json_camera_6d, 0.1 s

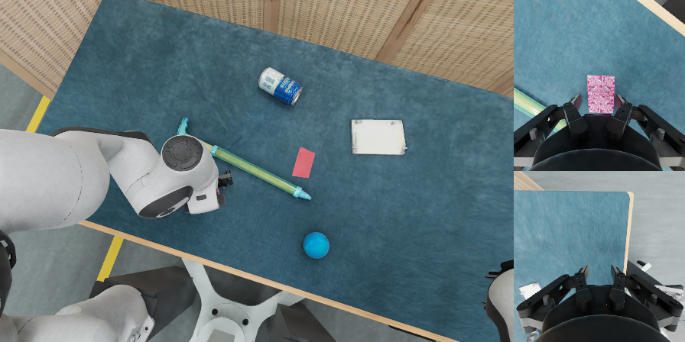R 473 243 664, 0 24 97, -29 93 -23, 48. L -130 45 898, 0 23 97, -98 20 -5, 69. Camera 905, 0 -23 -97
{"right": {"position": [0.473, 0.243, 0.664], "rotation": [0.957, 0.281, -0.069, -0.289, 0.929, -0.232], "gripper": 0.048}, "left": {"position": [-0.130, 0.045, 0.898], "rotation": [0.206, 0.951, -0.230, -0.979, 0.201, -0.046], "gripper": 0.069}}

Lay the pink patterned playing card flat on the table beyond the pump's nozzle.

{"right": {"position": [0.473, 0.243, 0.664], "rotation": [0.957, 0.281, -0.069, -0.289, 0.929, -0.232], "gripper": 0.048}, "left": {"position": [-0.131, 0.048, 0.897], "rotation": [0.205, 0.951, -0.233, -0.979, 0.199, -0.050], "gripper": 0.070}}
